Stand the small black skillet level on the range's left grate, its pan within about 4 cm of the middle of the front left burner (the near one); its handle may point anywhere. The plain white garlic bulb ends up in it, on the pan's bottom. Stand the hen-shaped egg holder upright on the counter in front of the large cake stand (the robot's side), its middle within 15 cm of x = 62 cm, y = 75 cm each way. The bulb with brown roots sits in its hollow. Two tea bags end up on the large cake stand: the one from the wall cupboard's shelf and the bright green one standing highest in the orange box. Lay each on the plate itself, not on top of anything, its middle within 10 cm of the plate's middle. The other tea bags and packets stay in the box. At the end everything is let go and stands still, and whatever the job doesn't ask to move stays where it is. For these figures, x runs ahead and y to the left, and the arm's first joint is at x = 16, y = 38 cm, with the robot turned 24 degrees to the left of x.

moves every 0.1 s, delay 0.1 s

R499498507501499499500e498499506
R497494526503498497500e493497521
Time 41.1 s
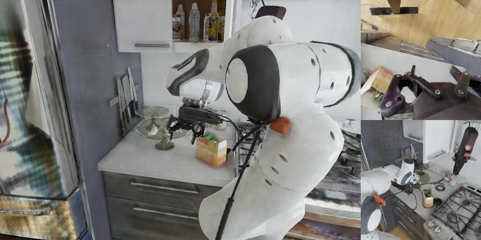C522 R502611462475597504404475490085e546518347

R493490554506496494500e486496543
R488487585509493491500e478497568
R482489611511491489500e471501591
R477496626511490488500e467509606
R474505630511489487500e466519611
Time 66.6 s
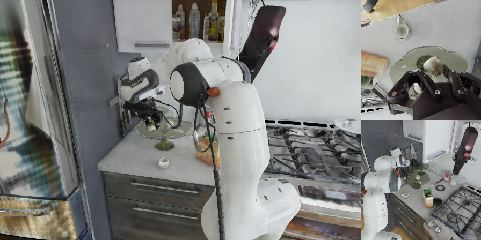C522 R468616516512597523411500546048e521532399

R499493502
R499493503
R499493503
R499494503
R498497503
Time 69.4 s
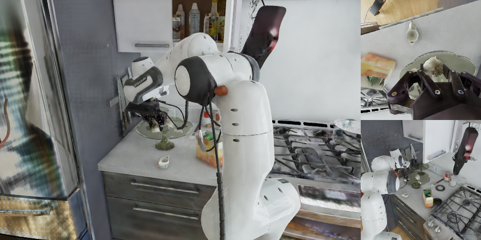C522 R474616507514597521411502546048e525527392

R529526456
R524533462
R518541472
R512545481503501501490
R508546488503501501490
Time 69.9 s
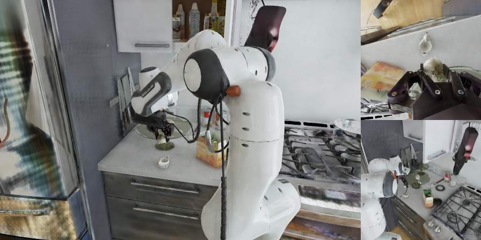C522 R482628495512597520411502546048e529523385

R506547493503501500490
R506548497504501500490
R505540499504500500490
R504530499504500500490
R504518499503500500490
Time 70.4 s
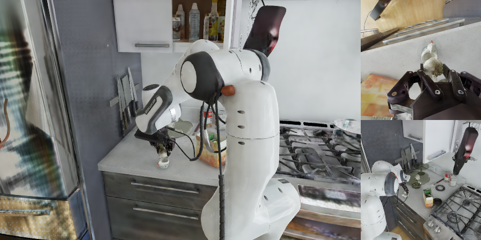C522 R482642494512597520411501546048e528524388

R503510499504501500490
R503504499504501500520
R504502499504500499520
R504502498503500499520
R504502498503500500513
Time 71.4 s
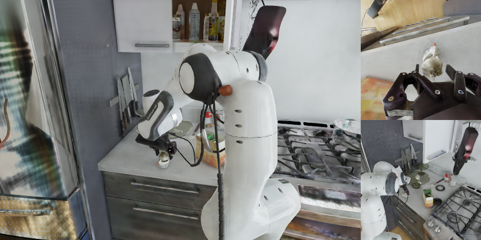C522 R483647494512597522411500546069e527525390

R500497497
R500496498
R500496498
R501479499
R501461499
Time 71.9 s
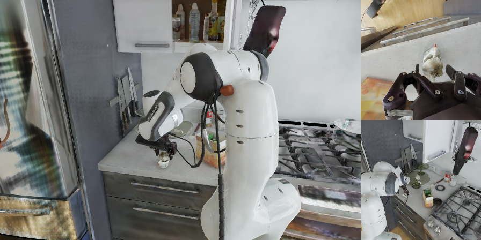C522 R483646494511597523411499546068e528525388

R501446499
R501436497
R499433497
R498434497496499500500
R497455497496499500500
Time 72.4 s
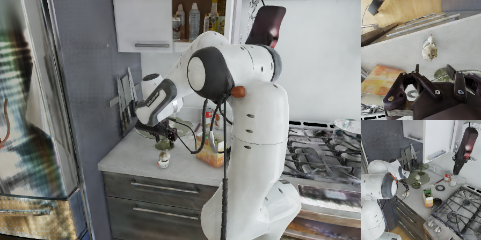C522 R484626494513596527412499547068e532521380

R495476498495499501500
R494495498495499501500
R494504498494498501500
R494505499494498501500
R494505499495498501500
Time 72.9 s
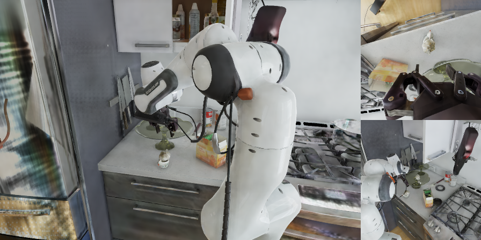C522 R485616493513596527412499547068e534520376

R494503501496499501500
R495502503
R496501503
R498500502
hold
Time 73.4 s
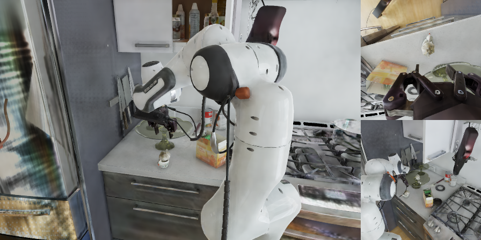C522 R483618493512597523411500546068e533520378

hold
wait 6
R502499499
hold
R513501491500503502463
R525503482499505504463
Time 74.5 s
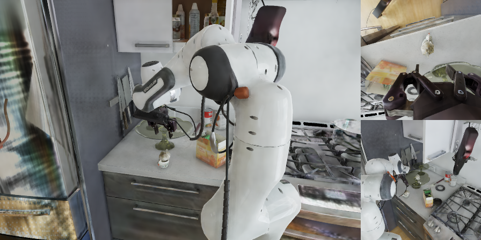C522 R483618494512597523411500546067e533520378

R536505474499507506466
R531504477500505505476
R533504477500505506486
R535506477501505507495
R540508477501506508500
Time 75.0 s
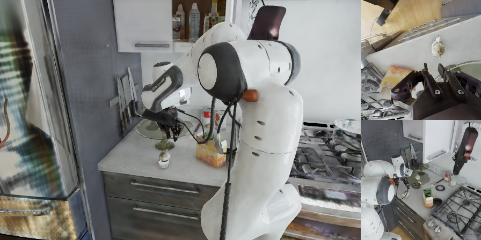C522 R494619487509598518416498554031e537519371

R532506482502504506500
R534506483502505506500
R535506483502505506500
R540507482502506507500
R532506486502504505500
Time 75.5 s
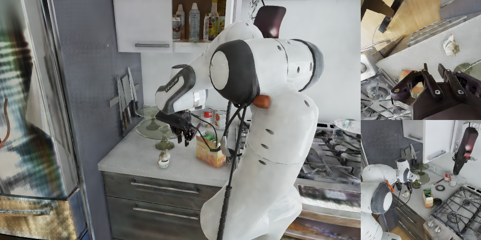C522 R508621480503599515421493561031e543517363

R534506487502505506500
R536506487502505506500
R542507487502506507500
R534506491503505505500
R535506492503505505500
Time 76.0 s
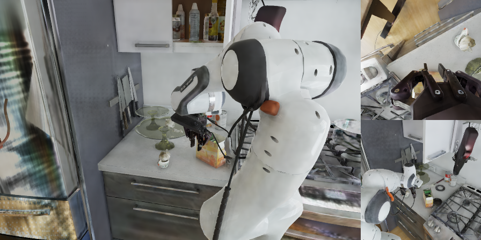C522 R520623475498599513426490567031e547517357

R536507493502506505500
R542508494502507506500
R534506496502505504500
R536506499503505505500
R538507501503506505500
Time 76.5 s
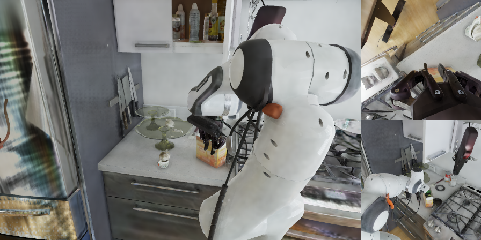C522 R534626472493599512432486572031e550518353

R544509502502508506500
R535507502502506504500
R536508506502507504500
R537510511502507505500
R543513515502509505500
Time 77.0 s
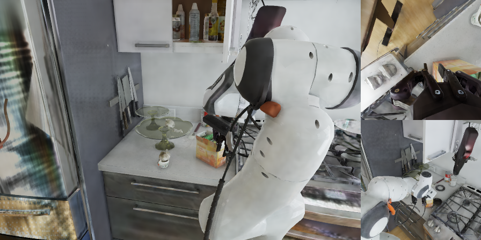C522 R548628471486598513441481578031e552518353

R537512515502507503500
R537512523501507503500
R536512531501508503500
R540514538500510504500
R534513532500507502500
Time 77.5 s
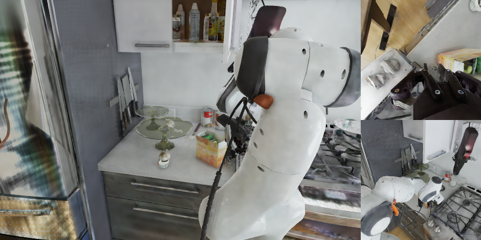C522 R558631475479597514450477583031e553518359

R529514538500507502500
R523514543499507503500
R521514547499508503500
R519513540498506502500
R516513537498505501500
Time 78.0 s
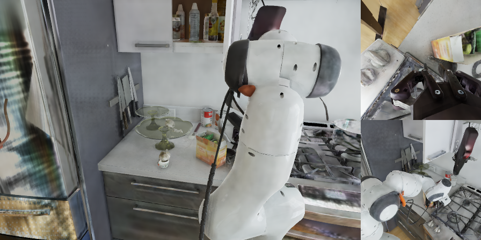C522 R566634487473595518461472588031e550519373

R513512533498504501500
R511510530499504501500
R510509527499503501500
R510509522499503500500
R511508519
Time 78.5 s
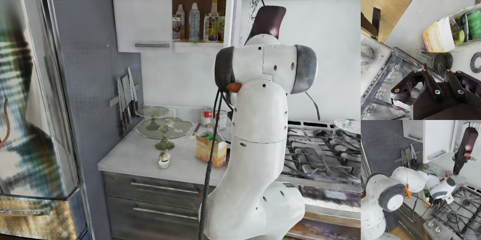C522 R568636496471594519466472590031e547522385

R511507516499502500500
R510507514499502500500
R511507514499502501500
R511507513
R511507511
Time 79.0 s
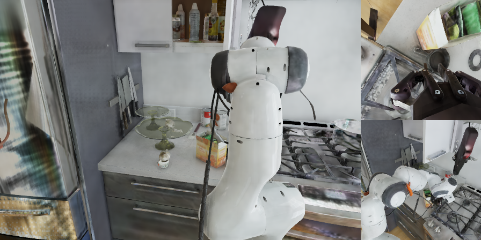C522 R568637501470593519468471590031e546523389

R510507508
R509506505
R508506504
R508505503
R508505503
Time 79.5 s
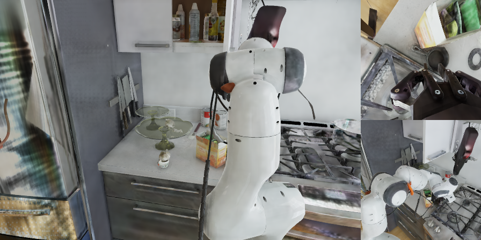C522 R569638503469593519469471591031e545524392

R507505503
R504504502
R501502502
hold
hold
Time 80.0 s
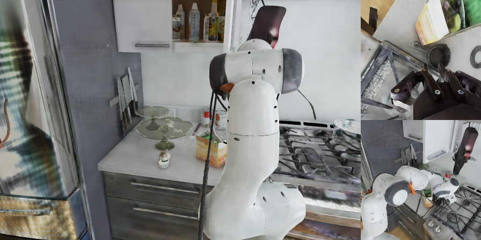C522 R571639503470594518469472591031e545525393

hold
hold
hold
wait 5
R497504499499501498489
R494509500498501496489
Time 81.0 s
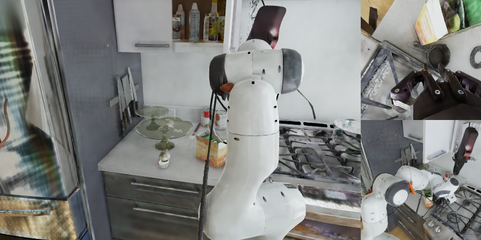C522 R571639504470594518469472591030e545525394

R492513501497501494492
R492518501497500491500
R496517501497500491500
R498517501498501490500
R500516500498501491500
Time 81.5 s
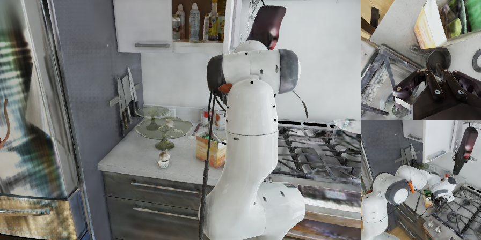C522 R567642504473595516467475591020e544526395

R501515500498501491500
R502512500499501492500
R502512500499500492500
R502512500499500492500
R501513500499500491500
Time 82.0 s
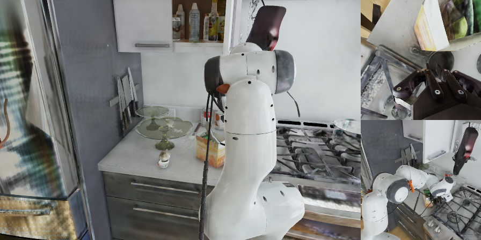C522 R565645505477596514466479592020e542527397

R501513500499501491500
R501511500499501492500
R502509500500501494500
R504506500500500495500
R505505500500500495500
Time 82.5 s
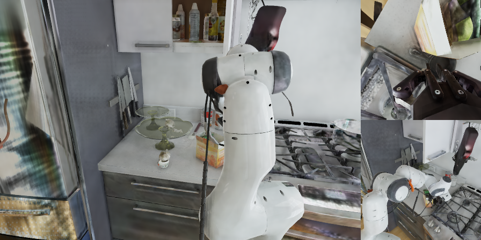C522 R564647505481597512465481592020e541527398

R505504500500500495500
R505504500500500495500
R503504500500501496500
R501504499
R501502499
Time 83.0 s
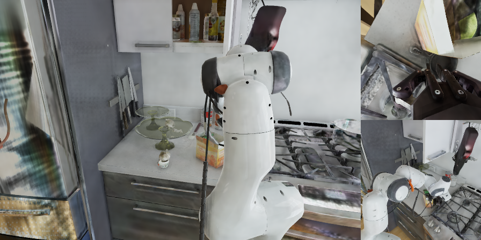C522 R565648505484598512465483592020e541527398

hold
hold
R502499499
hold
hold
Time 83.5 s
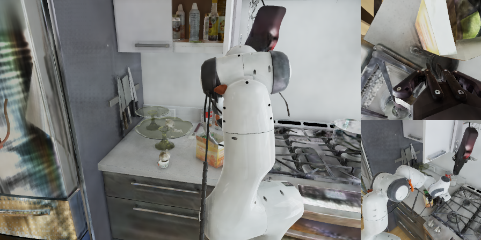C522 R566648505485598512465483592020e541527398

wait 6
R499503500
R498506501
R498509502
R498511503
R498510504
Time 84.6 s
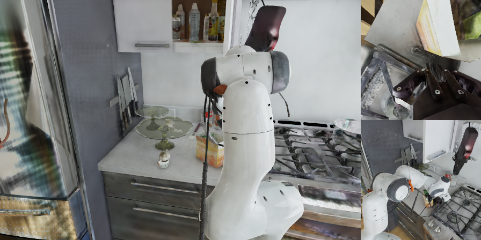C522 R566649504485598512465484592020e540528398

R497511505
R497511505
R497509506502499501479
R497507506502499502479
R496505506502499502482
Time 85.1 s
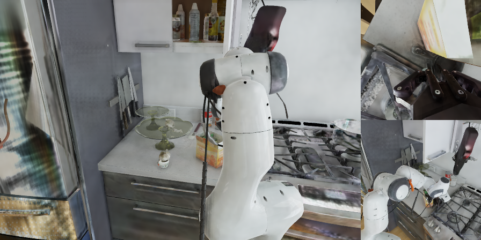C522 R566652504487598511465485592008e540528399

R497505505502500502491
R497505504502499502492
R497505504502499502492
R498505504
R498505503
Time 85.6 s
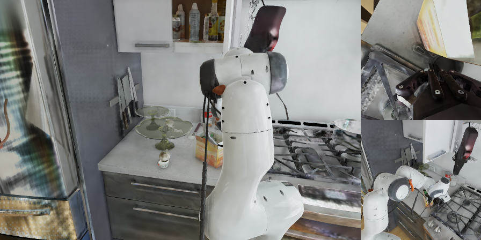C522 R565652505485598513465483592008e540528399

R499505502
R499505501
R499505500
R499505500
R499505500
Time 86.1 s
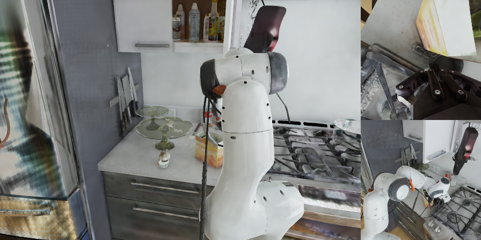C522 R565652505485598514465481592008e540528400

R499504500
R499504500
R499504500
R499504500
R499504500
R499504500
R499504500
R499504500
R499504500
R499504500
R499504500499500500514
